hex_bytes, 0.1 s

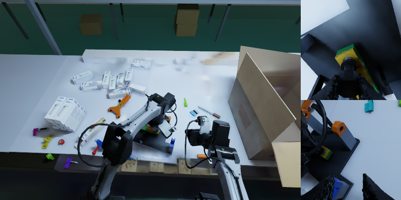R 187 687 348, -40 61 69, 91 34 22, 34. L 34 766 414, -1 100 6, -73 3 -68, 23. Camera 872, -1 78 62, 100 1 0

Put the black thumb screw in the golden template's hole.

800800800800800800A6A8008008008047FA8BCFFF
